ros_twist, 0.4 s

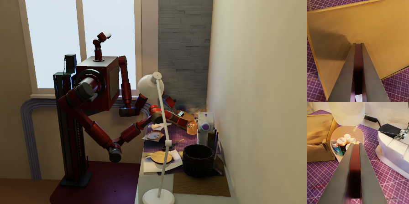R 554 -19 99, 67 55 -50, 63 -77 -1, 0. L 479 204 82, 58 8 -81, 36 -92 17, 0. Camera 526 -1711 852, -10 93 -34, 99 11 0

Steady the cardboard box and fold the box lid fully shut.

right_twist: {linear: {x: -0.049, y: -0.011, z: -0.021}, angular: {x: -0.13, y: 0.14, z: 0.02}}
right_gripper: {position: 0.000}
left_twist: {linear: {x: 0.000, y: 0.000, z: 0.004}, angular: {x: 0.00, y: -0.02, z: 0.00}}
left_gripper: {position: 0.000}
